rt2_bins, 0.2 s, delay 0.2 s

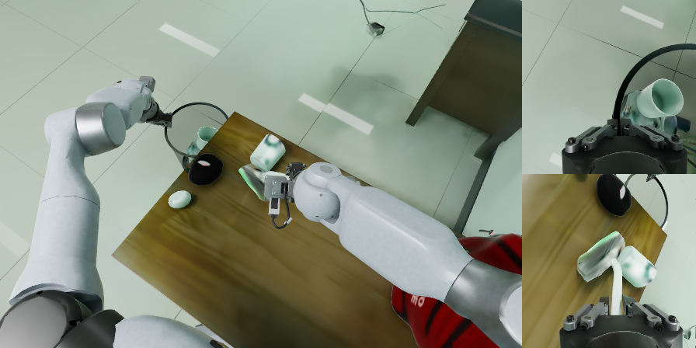R 512 133 165, 37 41 -83, 71 45 54, 19. L 567 643 -73, 33 8 -94, 41 -91 7, 5. Camera 132 -36 980, 38 25 -89, 55 -83 0

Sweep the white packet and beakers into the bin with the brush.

0 125 117 125 137 142 105 255 128 128 128 128 128 128 255
